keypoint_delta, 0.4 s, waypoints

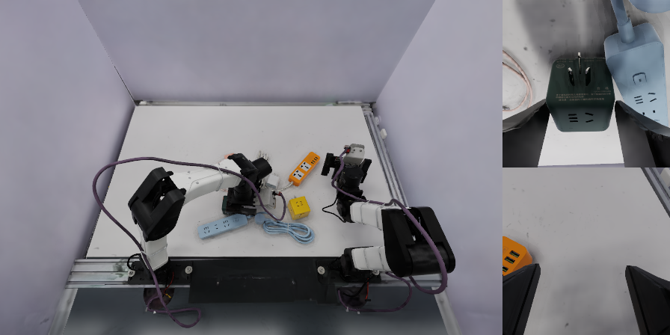R 342 764 478, 24 25 94, 97 -7 -23, 84. L -64 803 333, -2 100 -1, -8 -1 -100, 67. Camera 853, 0 86 52, 100 0 0

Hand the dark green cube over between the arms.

R500500500504500499496500501 L501501501505501540497499459
